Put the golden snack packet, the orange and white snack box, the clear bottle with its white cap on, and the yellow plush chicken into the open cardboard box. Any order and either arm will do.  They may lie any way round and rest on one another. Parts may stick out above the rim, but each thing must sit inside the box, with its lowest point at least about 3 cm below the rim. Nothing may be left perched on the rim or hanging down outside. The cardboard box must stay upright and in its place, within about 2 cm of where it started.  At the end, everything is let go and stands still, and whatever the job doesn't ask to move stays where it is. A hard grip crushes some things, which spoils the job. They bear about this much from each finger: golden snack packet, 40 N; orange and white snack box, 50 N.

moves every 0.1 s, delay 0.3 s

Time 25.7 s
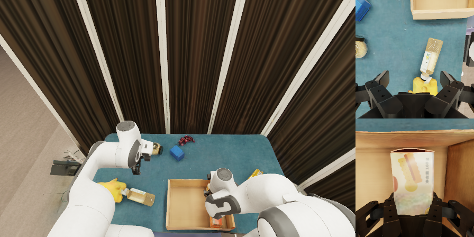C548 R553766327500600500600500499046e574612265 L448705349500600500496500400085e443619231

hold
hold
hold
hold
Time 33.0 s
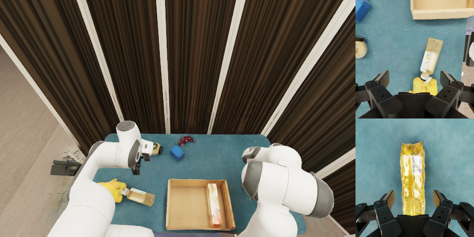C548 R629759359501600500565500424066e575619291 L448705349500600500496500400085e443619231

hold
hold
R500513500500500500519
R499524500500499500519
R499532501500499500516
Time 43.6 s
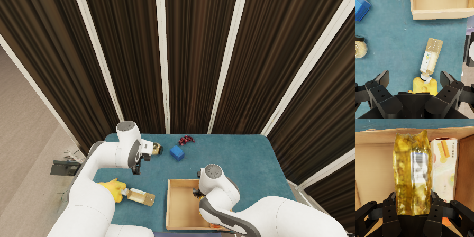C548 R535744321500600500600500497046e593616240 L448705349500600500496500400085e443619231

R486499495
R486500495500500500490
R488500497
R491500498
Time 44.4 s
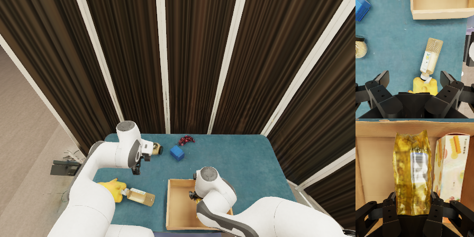C548 R530743318499600500600501501046e593616241 L448705349500600500496500400085e443619231

R494499501
R496499501
R498499502
R500499502
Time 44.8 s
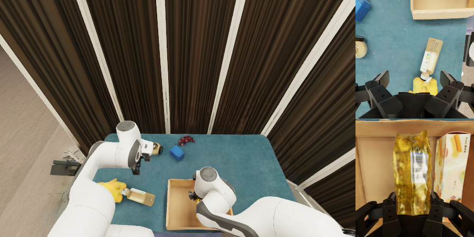C548 R530743318499600500600501500046e593616241 L448705349500600500496500400085e443619231

R501500502
hold
hold
hold
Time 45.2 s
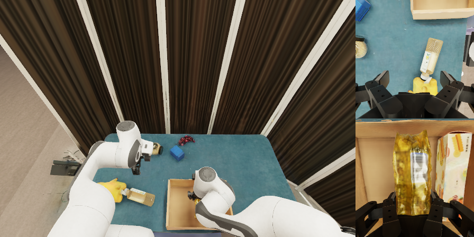C548 R528743318500600500600500499046e593616242 L448705349500600500496500400085e443619231

hold
hold
hold
R500514500
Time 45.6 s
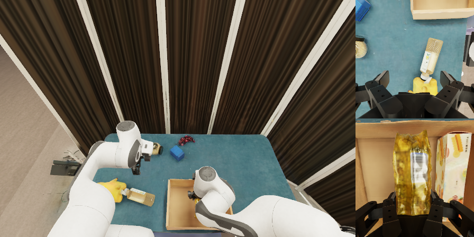C548 R529743318499600500600501498046e593616243 L448705349500600500496500400085e443619231

R501529501
R502540500
R504550498
R505552497499498498490
R504550498499498497490
R504537498499498498490
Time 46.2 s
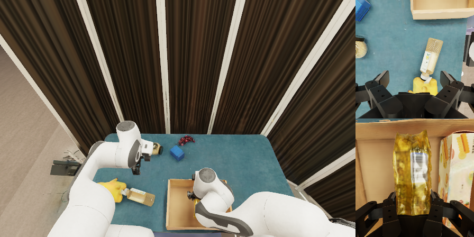C548 R528749319498600501600502497046e587614248 L448705349500600500496500400085e443619231

R503532499
R502526500
R501523501
R501521502
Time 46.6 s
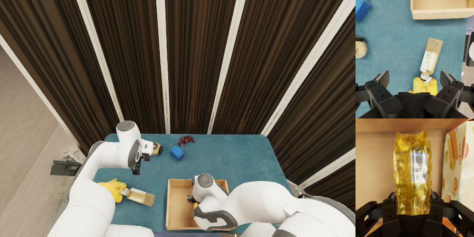C548 R529762318499600500600501497046e575611261 L448705349500600500496500400085e443619231

R501518502
R501515502
R501513502
R501512502
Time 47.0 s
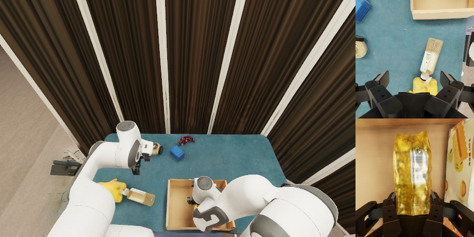C548 R529768318499600500600501497046e568612268 L448705349500600500496500400085e443619231

R501512502
R502511501
R502508501
R502505501
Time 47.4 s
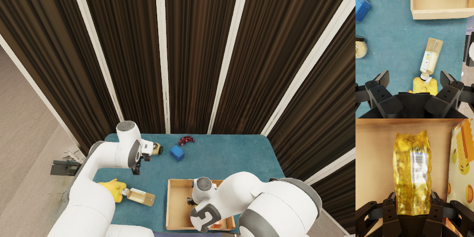C548 R529771318499600500600501497046e562613272 L448705349500600500496500400085e443619231

R501503501
hold
hold
hold
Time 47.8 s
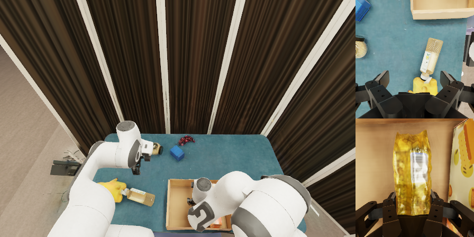C548 R529774318500600499600500497046e557614274 L448705349500600500496500400085e443619231

hold
hold
hold
hold
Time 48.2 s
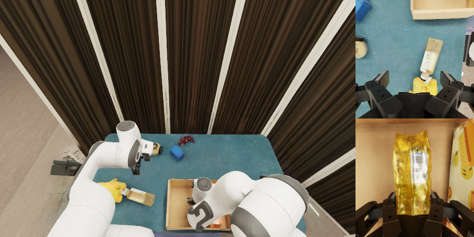C548 R529774319500600500600500498046e557614274 L448705349500600500496500400085e443619231

hold
R501499500500500500520 L497514495499502500500
R501499500500500500520 L494528489498504499500
R501499500500500500520 L492538486497506499500
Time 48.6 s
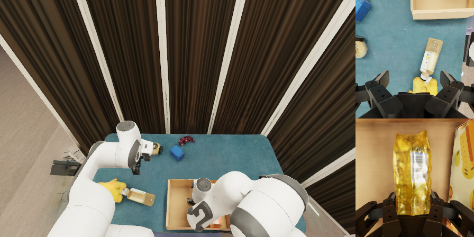C548 R529774318500600500600500499046e556614275 L448705349500600500496500400085e443619231

R501499499500500500514 L490544486498507499500
R501499499500500500505 L488546487499507499500
R501499499 L488545488499507499500
R501484499 L488544488499508499500
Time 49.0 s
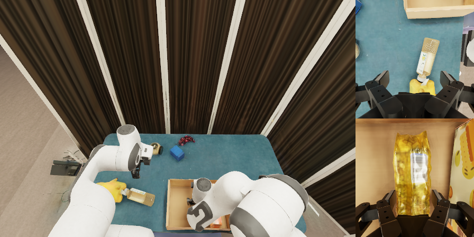C548 R529774318500600500600500499063e556614275 L447712345500600496494496400085e443619231

R501469500 L488544489499508499500
R501455499 L488544489499508499500
R501458498499503501500 L491532493500506500500
R501453497500503501500 L491533494500506500500
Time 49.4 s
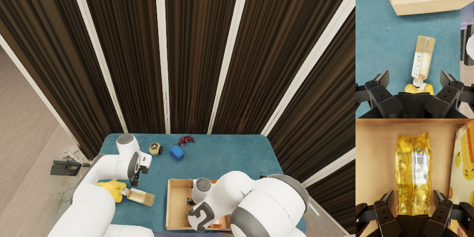C548 R529774319500600500600500501066e559614273 L444725340501600493488493401085e442618233

R501452494 L490535494500506500500
R502449492 L489541492499507500500
R502459492 L490533494499506500500
R505457494500504500500 L491535495498506500500
